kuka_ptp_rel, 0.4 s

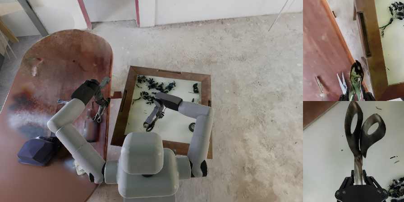R joints 87 23 -116 -76 8 4 63, 446 -93 47, -1 0 -100, 68 73 0, 22. L joints -111 40 133 -71 -112 68 -5, 498 316 169, 0 0 -100, -36 -93 0, 31. Camera -99 -10 1314, 48 -2 -88, -5 -100 0

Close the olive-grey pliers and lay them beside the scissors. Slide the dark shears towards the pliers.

R: PTP_REL {A1 -1.22, A2 -7.28, A3 0.87, A4 5.65, A5 1.39, A6 0.58, A7 1.21}
R: GRIP(0.0)
L: PTP_REL {A1 0.04, A2 1.97, A3 3.34, A4 6.16, A5 15.42, A6 -1.52, A7 -17.03}
L: GRIP(0.0)
